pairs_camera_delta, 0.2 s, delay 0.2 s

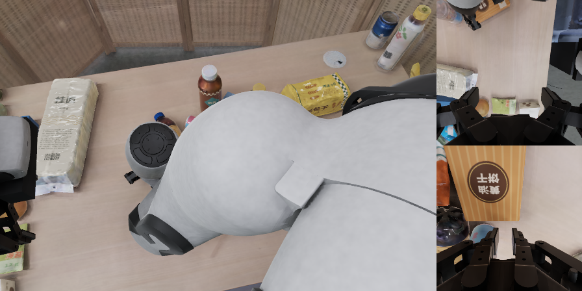R -168 52 764, -22 16 96, -77 58 -28, 19. L -284 91 455, -1 45 89, 22 87 -43, 85. Camera 770, 0 -45 -89

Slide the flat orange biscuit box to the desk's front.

R: position x=+5 y=+8 z=+26 rotation rx=-0.1 ry=-0.6 rz=+0.1 grip=+1 | L: grip=+1
